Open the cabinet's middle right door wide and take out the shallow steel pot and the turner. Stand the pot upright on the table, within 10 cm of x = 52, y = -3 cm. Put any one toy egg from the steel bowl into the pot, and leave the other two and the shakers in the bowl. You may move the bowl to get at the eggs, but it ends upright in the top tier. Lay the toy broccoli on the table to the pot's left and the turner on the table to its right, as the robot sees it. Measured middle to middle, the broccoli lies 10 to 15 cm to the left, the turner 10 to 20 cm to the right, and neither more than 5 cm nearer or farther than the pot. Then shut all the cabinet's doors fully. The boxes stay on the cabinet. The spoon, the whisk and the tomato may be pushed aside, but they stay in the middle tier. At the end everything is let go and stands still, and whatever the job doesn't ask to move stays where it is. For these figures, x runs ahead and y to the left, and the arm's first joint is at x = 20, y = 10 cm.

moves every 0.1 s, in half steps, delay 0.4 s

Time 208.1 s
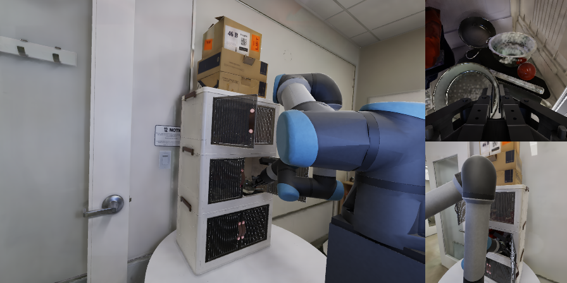C503 R562568480466559574594516531006

R537556344487458482493
R520598343483448480493
R498638357479440478493
R482670370477434479493
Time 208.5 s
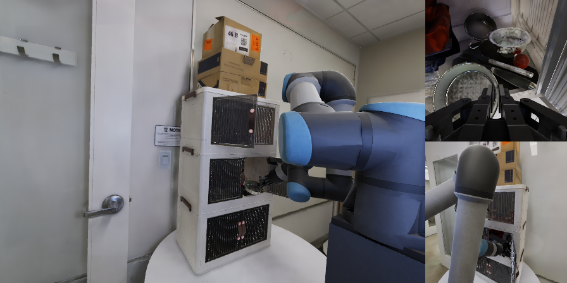C503 R568567467463560571592513537006

R471690383474432478493
R467702391474430478493
R465708399477430479493
R465712404477430479493
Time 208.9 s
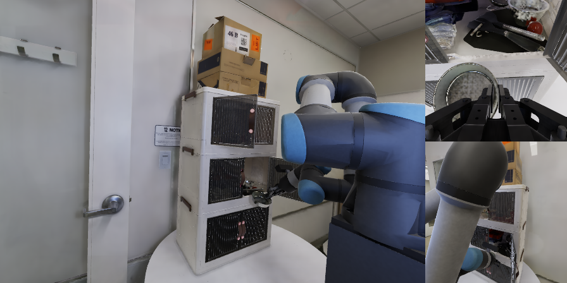C503 R570579449455568557583508555006

R469712409480432479493
R469712413481434481493
R475702423485442484493
R480690435486450485493
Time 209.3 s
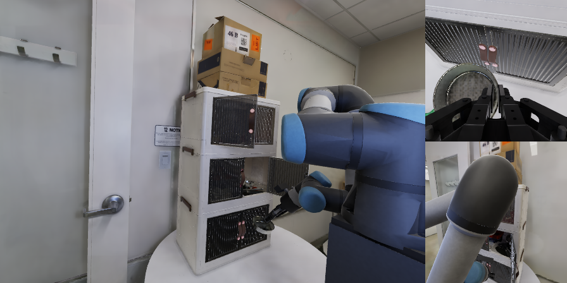C503 R567603437448578536565508576006

R484666449491462489493
R487646461493472493493
R492618472495482496493
R493596481496488498493
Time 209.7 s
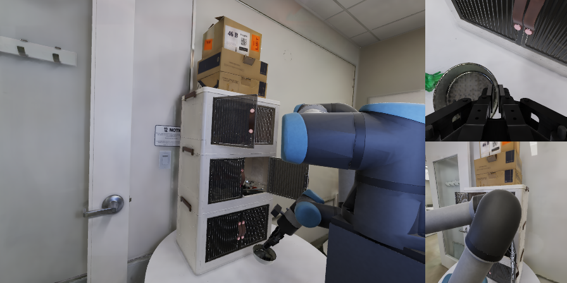C503 R563627428448584517544509589006

R497574488497494499493
R497560492
R498542494
R497528495
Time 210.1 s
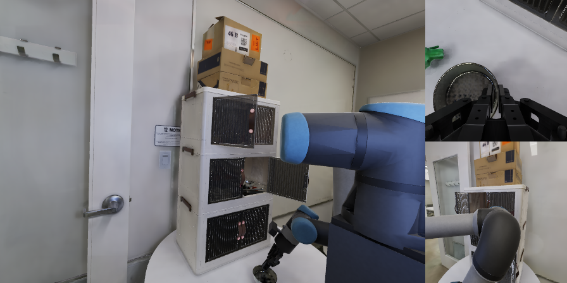C503 R562643424449586509534510594006

R497518495
R497510495
R497508495
R498506494
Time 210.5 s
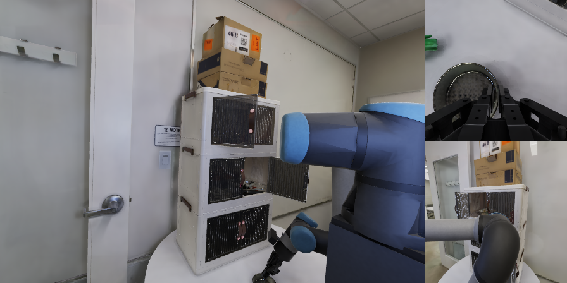C503 R562649424449586508533511594006

R498504494
R500502496
hold
hold
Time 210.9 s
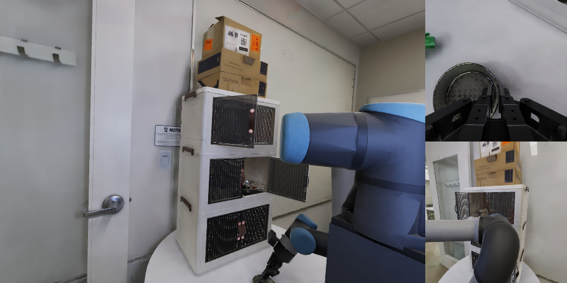C503 R562650424449586508533511594006

hold
hold
R501500502500500500540
R500500500500500500540
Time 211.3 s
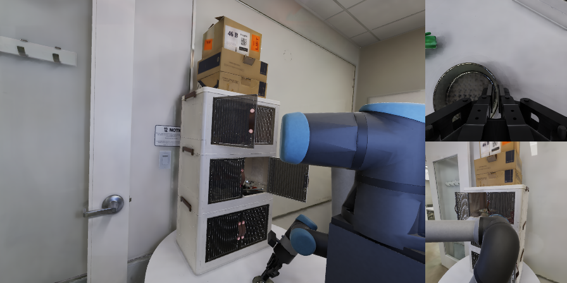C503 R562651423449586507532511594006

R500500500500500500540
R501500502500500500540
R501500502500500500528
R501500502500500500514
hold
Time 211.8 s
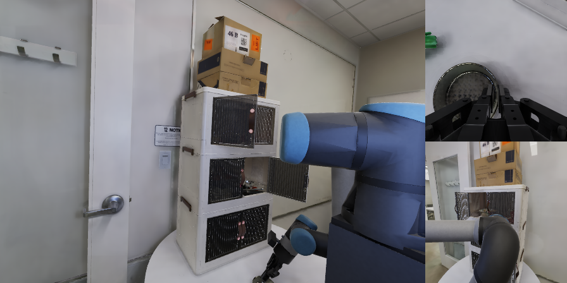C503 R562651423449586507532511594018

hold
hold
hold
hold
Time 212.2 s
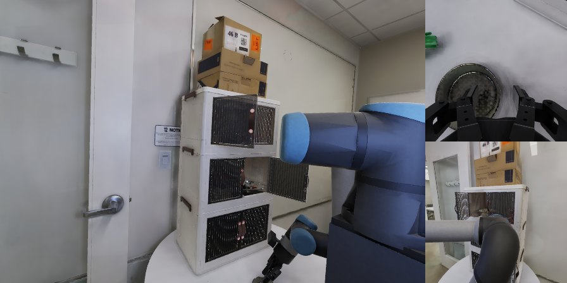C503 R562651423449586507532512594047

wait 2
R504482500
R511466498
R512426500
R513390501501502502500
R505348508502506503500
R498318515504510507500
R486298523506514510500
R477286527507516515500
R469282529508518516500
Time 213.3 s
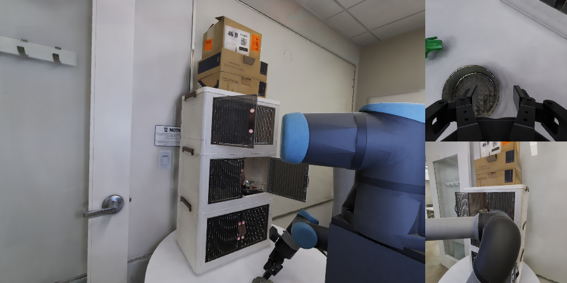C503 R564642423449586508533511594047

R463280531509520518500
R459280533512522519500
R456278532513522520500
R454278532514524519500
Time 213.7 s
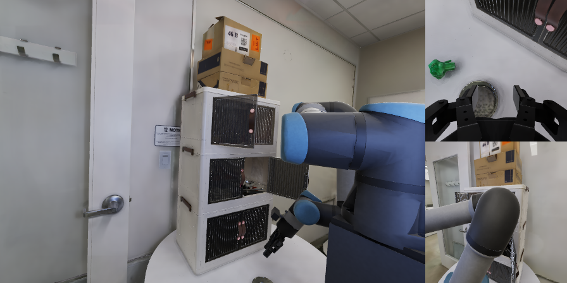C503 R562618427446583513538510592047

R451278531516524521500
R451280531517524520500
R450280529517524520500
R449280527517524520500
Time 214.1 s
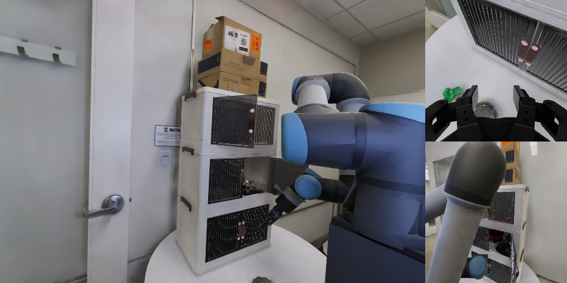C503 R558591431441578522545509589047

R449280527520524521500
R449280525520524521500
R449278525521524522500
R450278522523524521500
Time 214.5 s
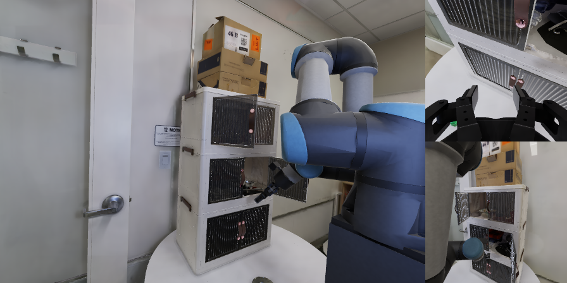C503 R553565435438571534554507584047

R451278519523524521500
R450280515522522519500
R449282513523522518500
R451298509522520517500
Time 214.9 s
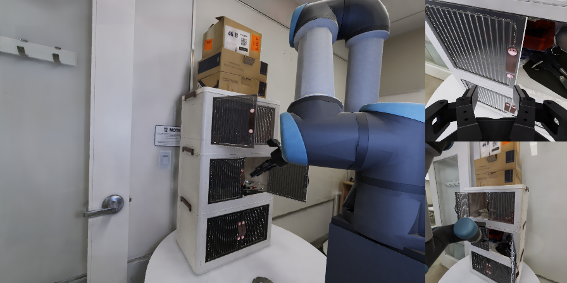C503 R548538439437562546562504578047

R452312506521518515500
R458338505517514513500
R464360503516510511500
R471392502513508509500
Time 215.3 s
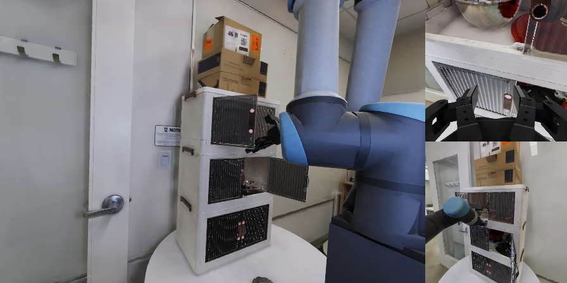C503 R542512442438553558569502572047

R478418502510506505500
R484446501507504503500
R490468499
R493482500
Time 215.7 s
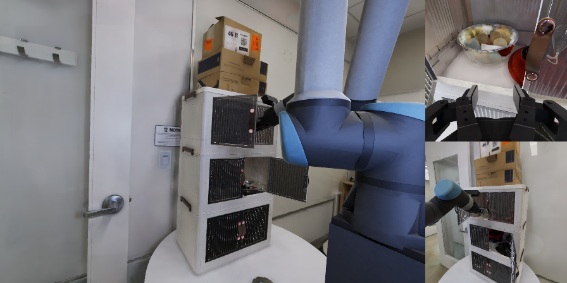C503 R538493443439545565573501568047

R496490500
R497494499
R497496499
hold
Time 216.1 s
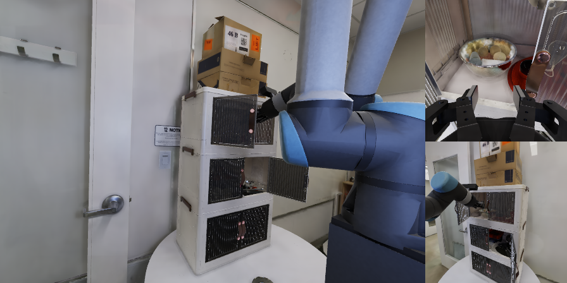C503 R536487443440543567575500567047

hold
hold
hold
hold
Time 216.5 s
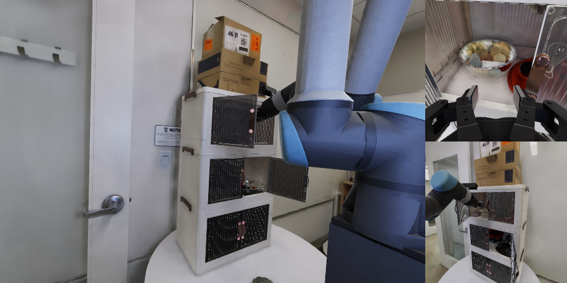C503 R536487443440542568575500567047

hold
R487504506501498502500
R474506512504494502500
R444510523507490507500
R417516533512484511500
R395520543516482514500
R382526548520480516500
R384528549520482516500
R391530548517484515500
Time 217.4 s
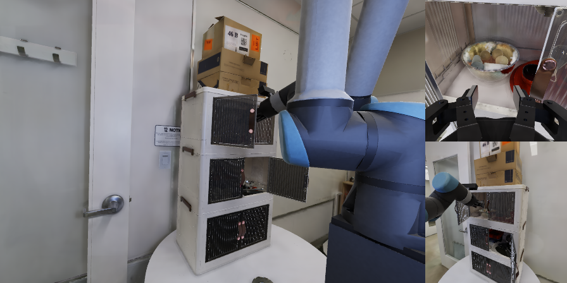C503 R532487445437540567573500569047

R404530551516486514500
R417530552513488513500
R429532571513488513500
R435534588512490511500
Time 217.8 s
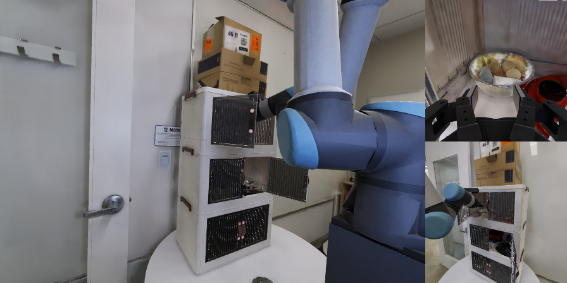C503 R518489451430531564567498574047

R435538607510498505500
R432540621508506497500
R432538625501514487500
R435536626496520479500
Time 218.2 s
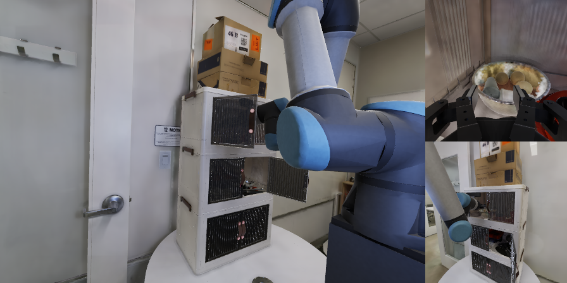C503 R509492458425523562563497577047

R443530616490522473500
R453526605485522469500
R463520584485518472500
R472514565487516475500
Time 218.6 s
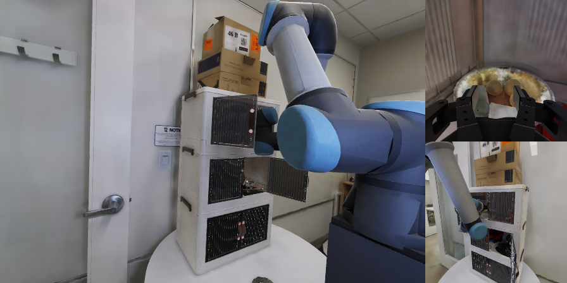C503 R501496472427522565565494575047

R482506542492510484500
R490502525495506489500
R496500512498504494500
R499500506
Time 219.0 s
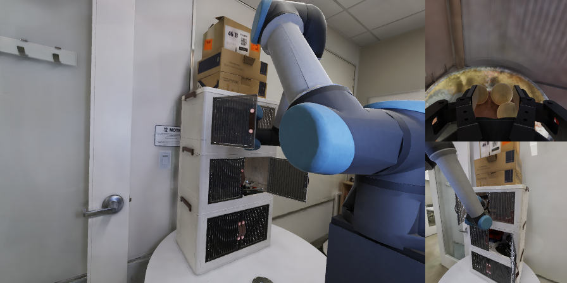C503 R495499484436534569571490570047

hold
hold
hold
hold
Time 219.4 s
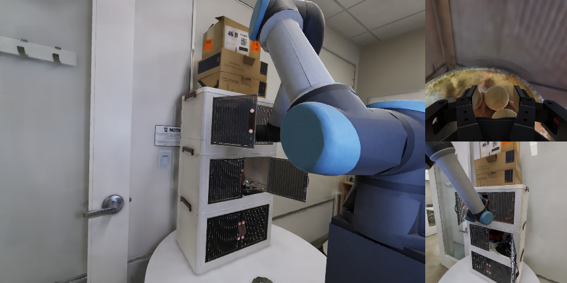C503 R494500487440539570572489568047

hold
R495510508497500499500
R491520515495500496500
R485530521492500495500
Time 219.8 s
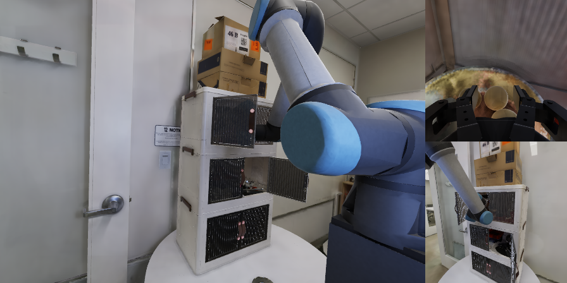C503 R494500488440539570572488568047

R483540525491500494500
R483546525490500492500
R483548525490500492500
R484546524491502494500
R486544523491502494500
R491534515494502494500
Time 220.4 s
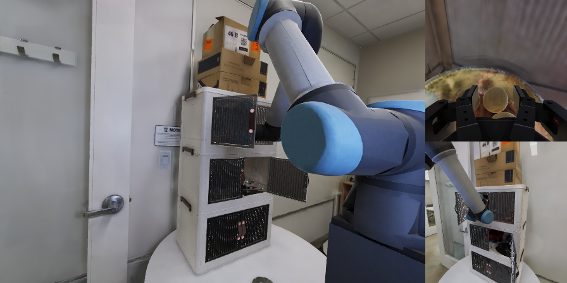C503 R492502490441541569572488568047

R495526510
R496520505
R498516501
R498514501
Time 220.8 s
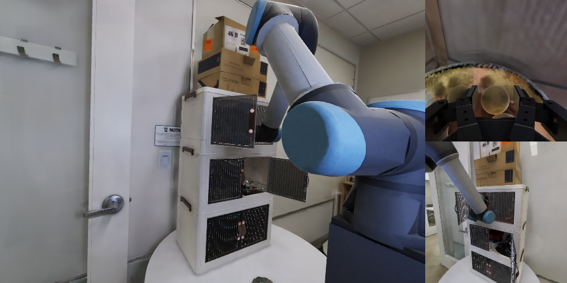C503 R490506493443545569572488568047

R500512500
R500508500
R500506500
hold
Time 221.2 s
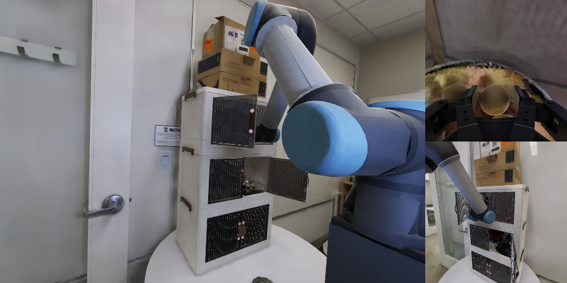C503 R490507494444546568572488568047

hold
hold
hold
R500496500
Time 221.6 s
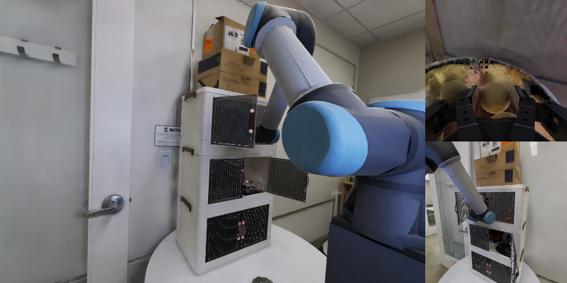C503 R490509494444547568572488568047

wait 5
R500498500501500502460
R500498500501500502460
R500498500501500502460
hold
R502502499500500500463
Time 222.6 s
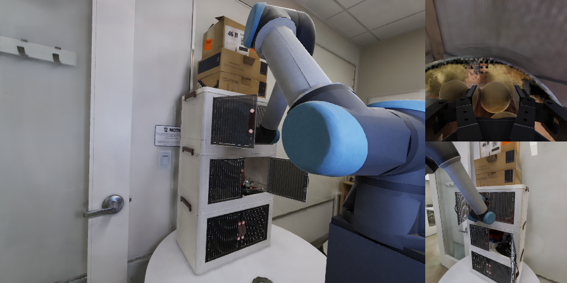C503 R490509494444547568572488568047

R503502501497500499463
R503504501497500499463
R502504499
hold
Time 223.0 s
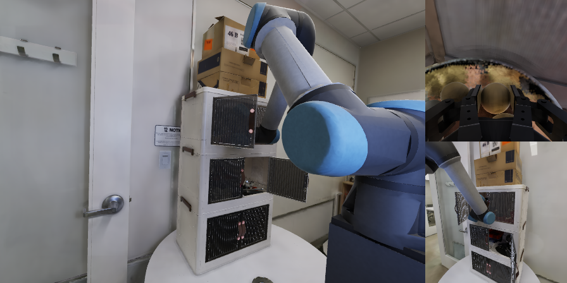C503 R490508494443546568572488568036

hold
hold
hold
hold
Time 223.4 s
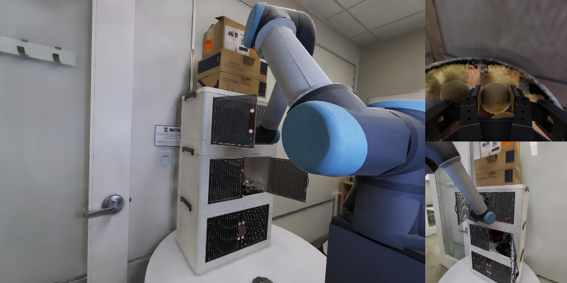C503 R490509494443547568572489568036

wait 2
R502484496504500502490
R505470492508500505490
R508456486510498508490
R511446479514498510490
R519442459518494517490
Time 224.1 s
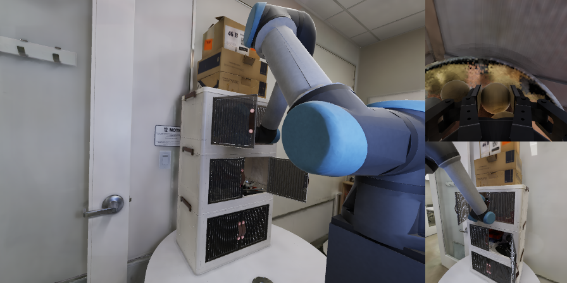C503 R490509493443547568572489568036

R527440441524492523490
R539448416524486527490
R548454396525480532490
R557462384520478528490
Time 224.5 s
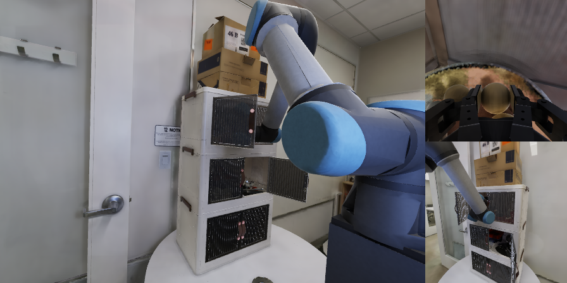C503 R491504491441542569572488568036

R563468378516478525490
R565470379507480519490
R566472380501484513490
R564476384495490508490
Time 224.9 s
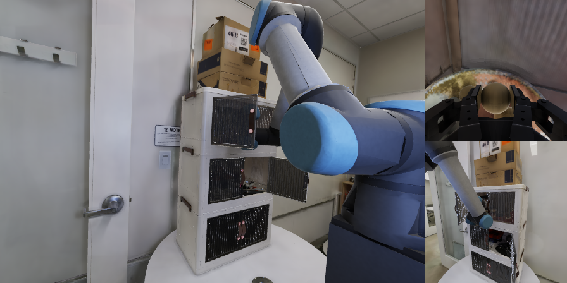C503 R496498481433528569569490571036

R562482385491494501490
R563488397489498497490
R562494407487502494490
R573500414486502492490
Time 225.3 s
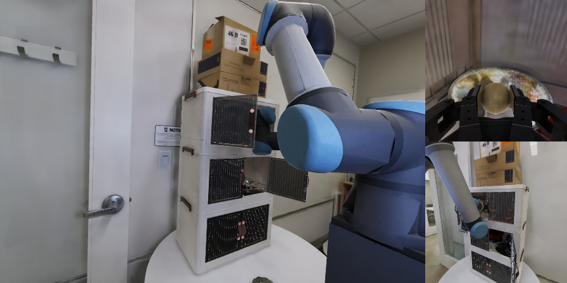C503 R504495467426521564564493576036

R583504422483504492490
R601508424482504490490
R617510427481506488490
R624516434482508490490
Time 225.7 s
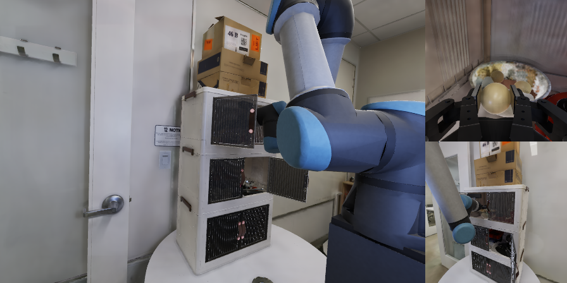C503 R511494455426525562564496577036

R625520440486512492490
R620556450485510491490
R616590463486510490490
R598638469483502485490
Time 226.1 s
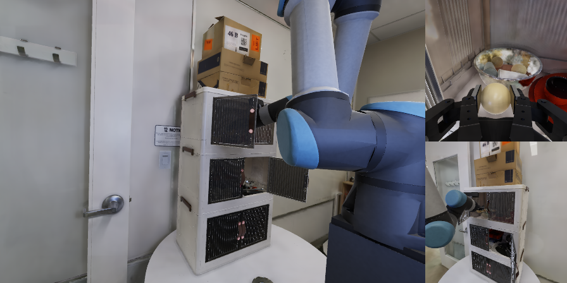C503 R524494446429534561565499576036

R582676472480496479490
R564702470477490474490
R547718466475486471490
R537726460474482469490
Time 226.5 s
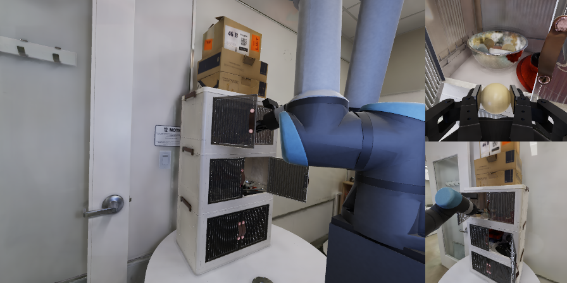C503 R539502440433541562568501573036

R530730458473478468490
R527732452473476468490
R526732451473474468490
R525732449474474467490
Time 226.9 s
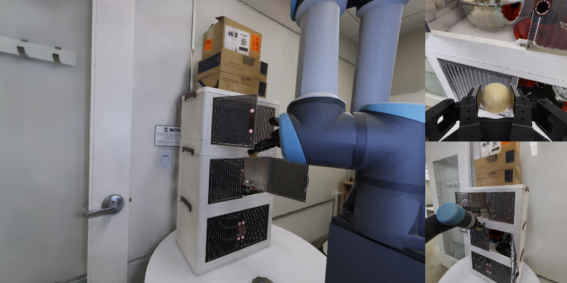C503 R546526437436553555565500576036

R524732447474472467490
R524732447476472466490
R523732446479472466490
R523732446480474465490
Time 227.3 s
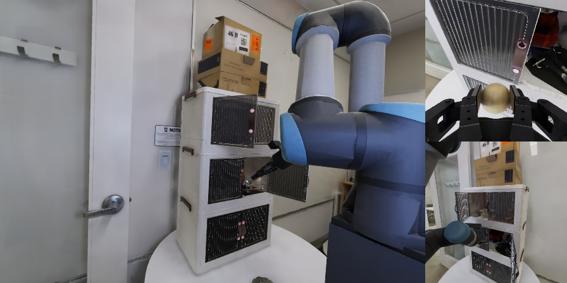C503 R550553432439567542558501582036

R523730446483474466490
R521730444484476467490
R521730444486476466490
R521728447488478470490
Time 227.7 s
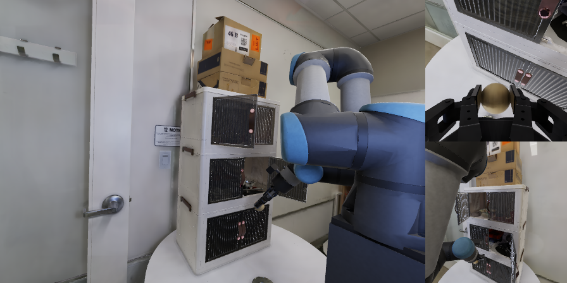C503 R553581426446579529549502587036

R517724449491480470490
R516706457492484476490
R510690463494488480490
R506660472496490486490
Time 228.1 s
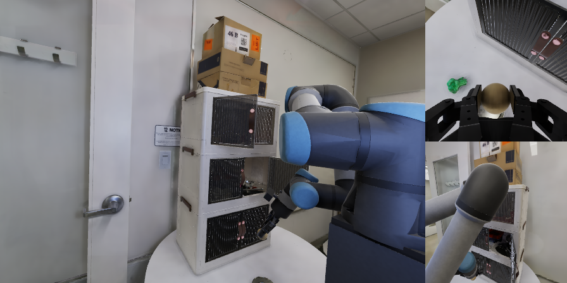C503 R556608420455587518540501592036

R504636481499494491490
R501608487500496496490
R499590491
R498572494
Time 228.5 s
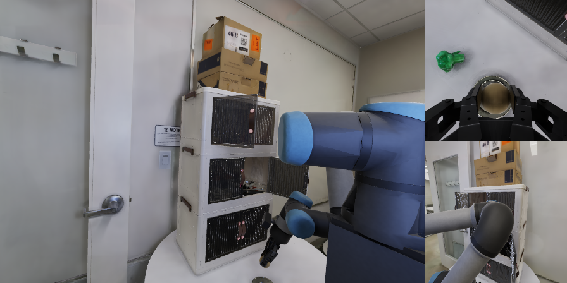C503 R558632415463592513534501594036

R498560497
R498544497
R499530498
R498518497
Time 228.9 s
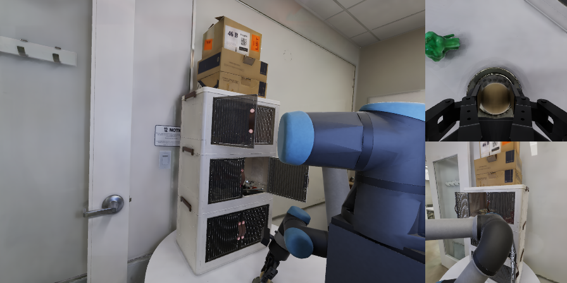C503 R558644414464593512533500594036

R498512497
R498508497
R498506497
R498504497
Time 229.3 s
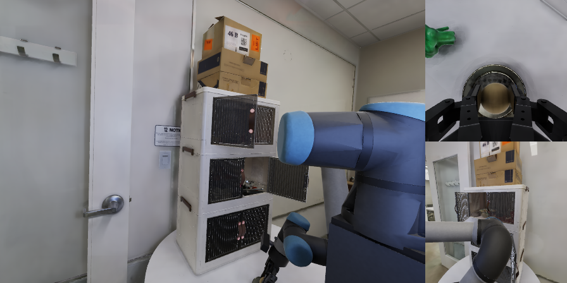C503 R558648414464593512533500594036

R498504497
hold
hold
hold
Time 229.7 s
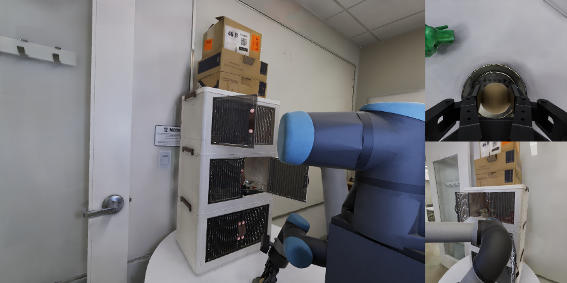C503 R558649414464593512533500595036

hold
hold
hold
R501498502500500500514
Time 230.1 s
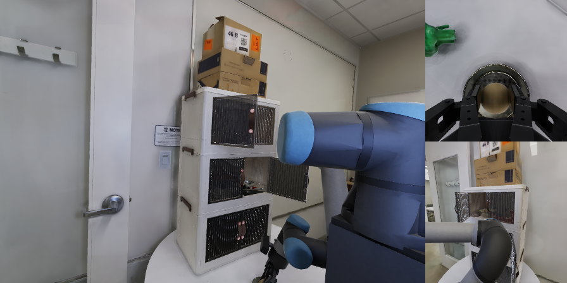C503 R558650413464593512533500595036

R501498502500500500512
R501498502500500500512
R501498502500500500512
R501498502500500500510
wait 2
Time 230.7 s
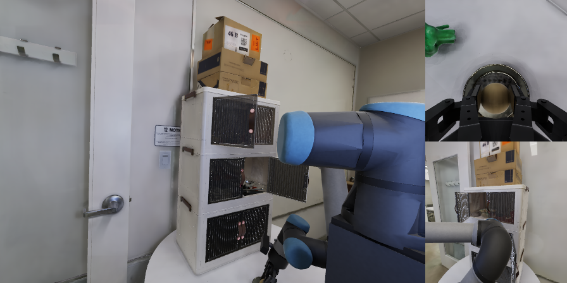C503 R558650413464593512533500595039

hold
hold
hold
hold
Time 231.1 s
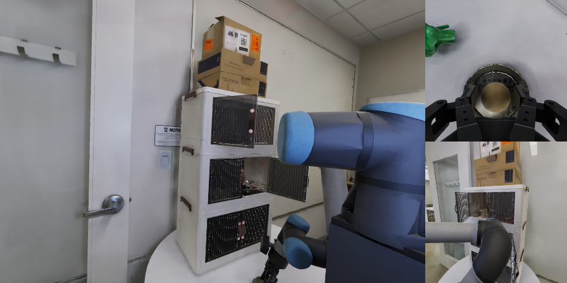C503 R558649413464593512532500595049

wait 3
R499482498
R499464498
R501420502
R503384505497502499500
R509342511494504499500
R514310515493508497500
R518290517492510498500
R521278518491514496500
R517272515492518495500
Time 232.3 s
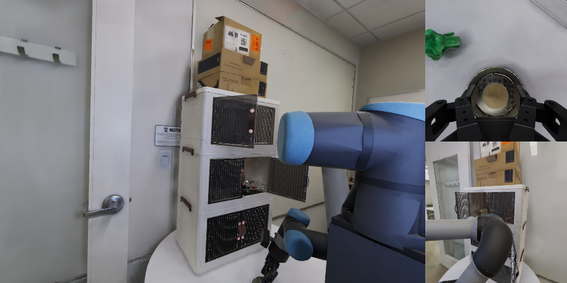C503 R558639414465593512533501594049

R516270514494520494500
R505276508496526493500
R495284503500530493500
R458318486504540491500
